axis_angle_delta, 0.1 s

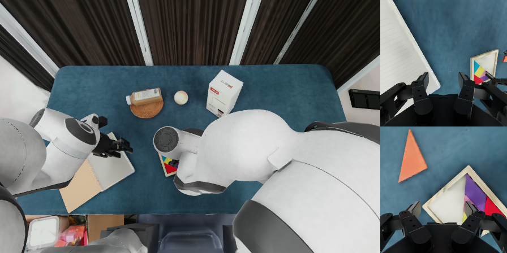R 368 51 26, 19 -8 -98, -91 36 -21, 78. L 342 276 76, -1 -44 -90, 21 -88 43, 54. Camera 123 11 856, 40 0 -92, 2 -100 0

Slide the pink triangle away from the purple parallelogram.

right position: -0.1 0.0 -0.2; gripper: 7.4
left position: 0.0 0.0 0.0; gripper: 5.4
